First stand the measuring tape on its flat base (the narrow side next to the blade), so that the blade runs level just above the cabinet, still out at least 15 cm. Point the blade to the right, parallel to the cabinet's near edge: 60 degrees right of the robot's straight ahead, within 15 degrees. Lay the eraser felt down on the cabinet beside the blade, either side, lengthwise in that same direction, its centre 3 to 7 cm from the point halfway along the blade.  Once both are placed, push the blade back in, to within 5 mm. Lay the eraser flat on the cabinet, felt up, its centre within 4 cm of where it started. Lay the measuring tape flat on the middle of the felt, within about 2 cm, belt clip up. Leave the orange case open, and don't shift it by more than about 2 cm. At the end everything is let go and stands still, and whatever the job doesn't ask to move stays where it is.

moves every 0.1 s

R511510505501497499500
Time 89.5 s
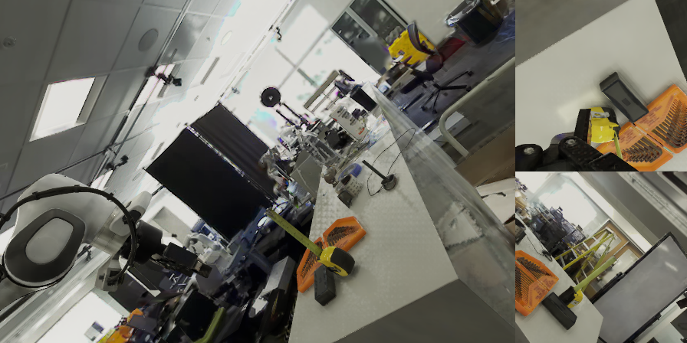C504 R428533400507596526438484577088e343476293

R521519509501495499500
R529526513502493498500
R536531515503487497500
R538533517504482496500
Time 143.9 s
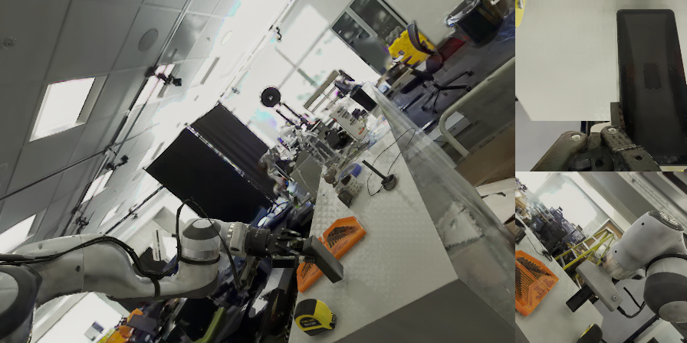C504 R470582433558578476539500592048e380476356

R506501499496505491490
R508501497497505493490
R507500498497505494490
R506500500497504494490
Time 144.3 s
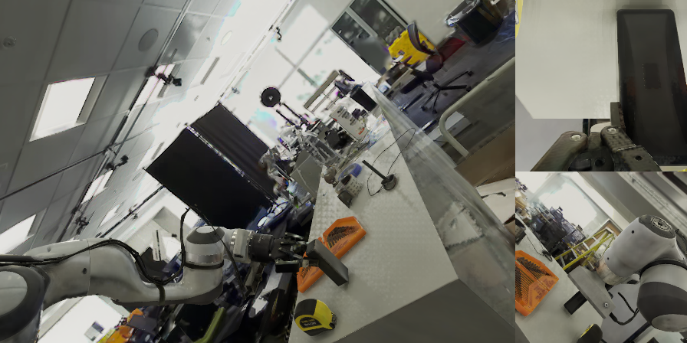C504 R471585432560575473540500592048e379478359

R505500501497504494490
R505501502498503494490
R505498502498503495490e498506510
R505498501499504496490
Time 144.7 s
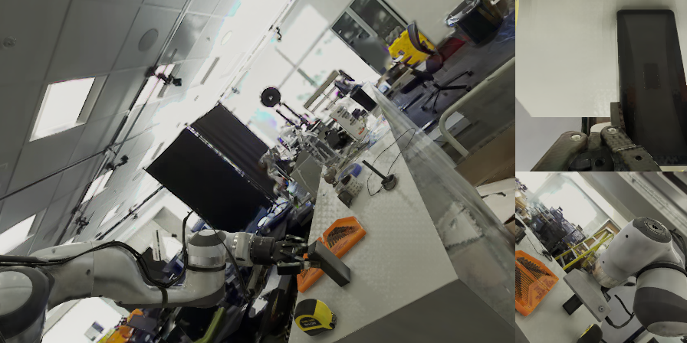C504 R471587433563573472540500592048e378479361

R505497500499504497490
R505497499499504497490
R505497499499504497490
R505497499499504497490
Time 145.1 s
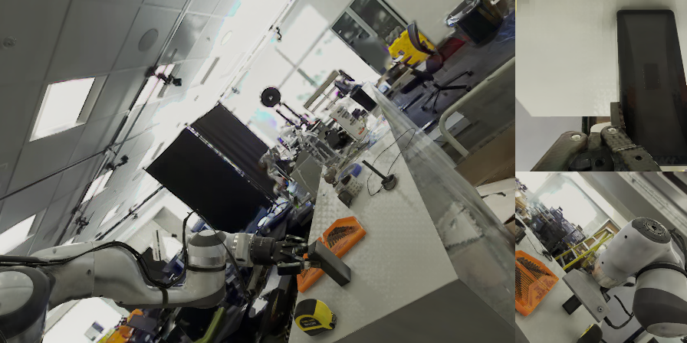C504 R471587433563572472541500591048e378479362

R504497499499503498490
R503497500499502499490
R502497500
R501497500
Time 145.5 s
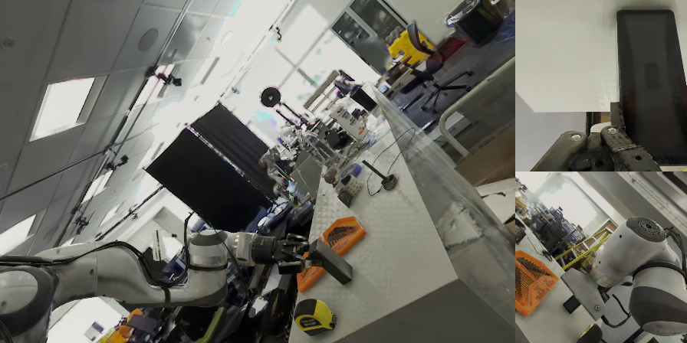C504 R472587433564571470542500591048e378480363

R499498500
R498499500
R498500499
R498500499
R498500499
R498500499
R498500499
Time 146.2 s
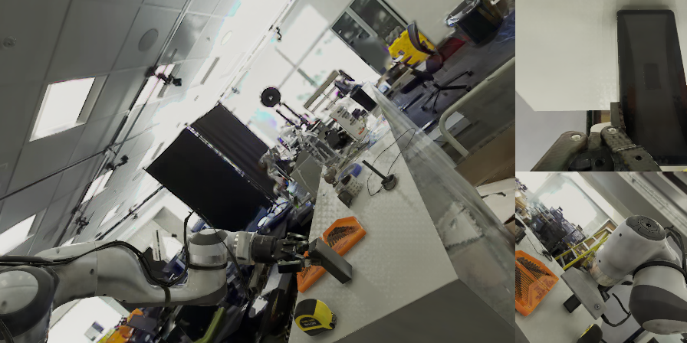C504 R472586433564571470543500590048e378480363

R498500499
hold
hold
R499500499500500500524
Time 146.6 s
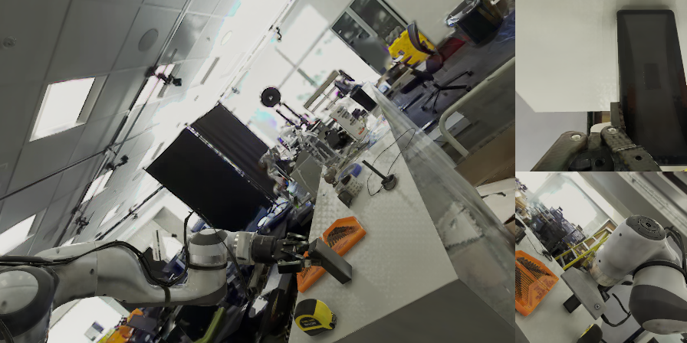C504 R472586433564571470543500590048e378480363

R499500499500500500524
R499499499500500500524
R499500499500500500517
R499500499500500500509
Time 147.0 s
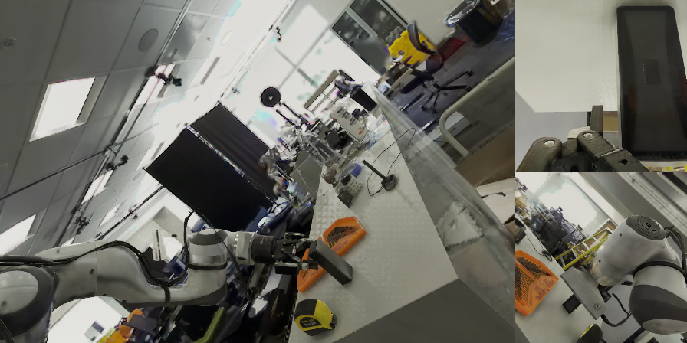C504 R472586433564571470543500590072e378480363

hold
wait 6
R499500499503500508500
R499500499506500515500
R500499500510499521500
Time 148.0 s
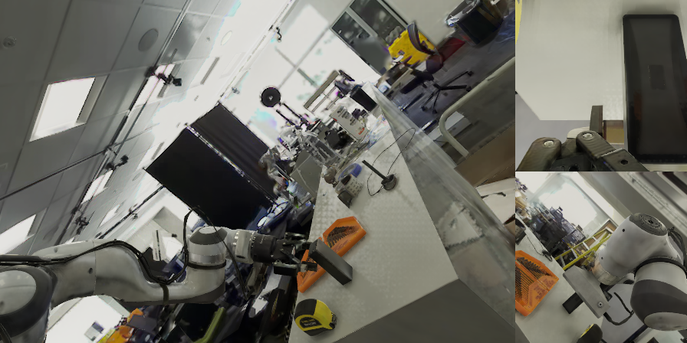C504 R471587432558576470544502590072e379479361

R504498502513499524500
R506498504515498525500
R505499504515498525500
R505500506515498524500
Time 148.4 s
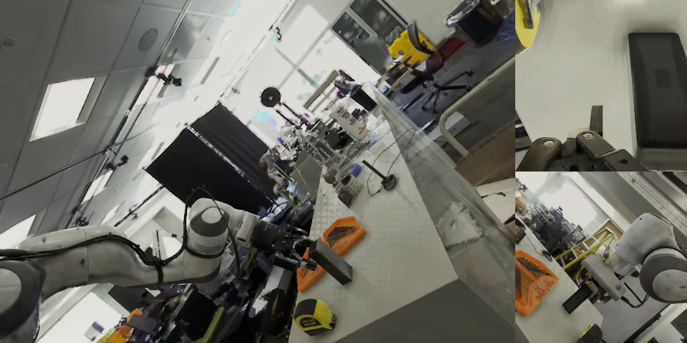C504 R470586431538590478545503589072e383477356

R505501507515498523500
R507501508514499522500
R509501509514499522500
R510501508513500522500
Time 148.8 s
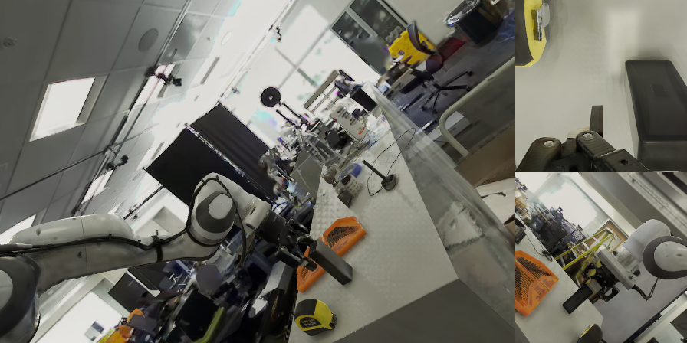C504 R469586432510599494543501590072e388476352

R510501506512500523500
R511502506511500523500
R512504506511500523500
R514507506510500523500
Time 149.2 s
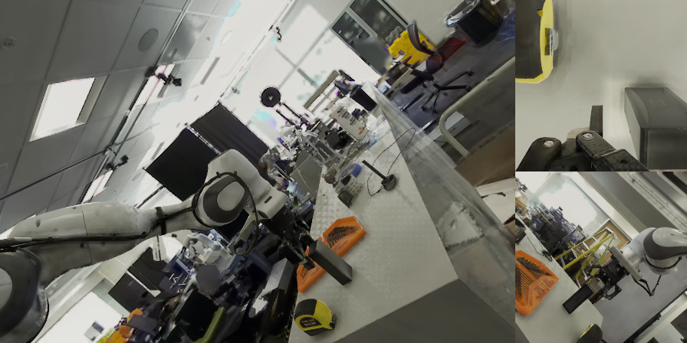C504 R467584432484598508543499590072e393477351

R515509507510501523500
R516510507509501523500
R517511507509501523500
R518511506509501523500
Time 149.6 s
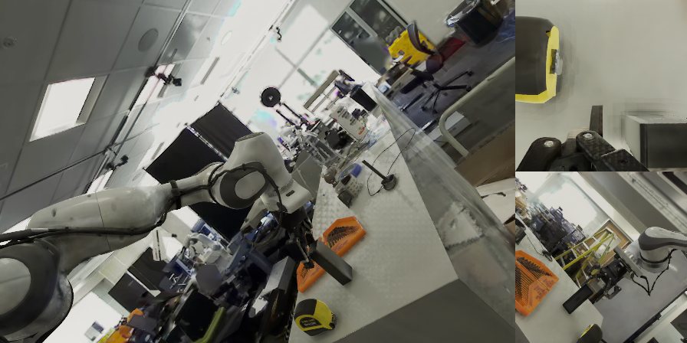C504 R467583432460590519543499590072e401481354

R519512506510501523500
R519514505510501523500
R519515504510501524500
R519516504506501517500
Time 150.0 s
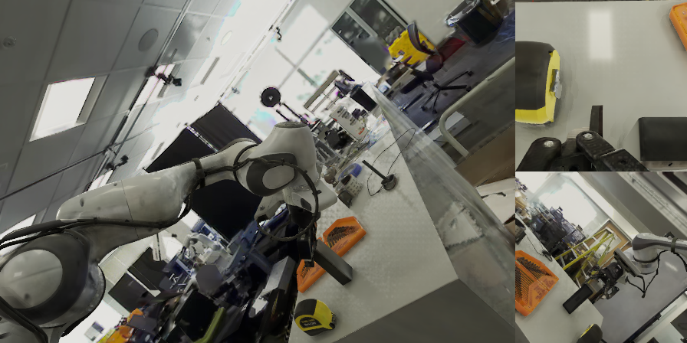C504 R467583432440574530543498590072e410487356

R519517504502501509500
R517516504499501503500
R513513505
R512511504
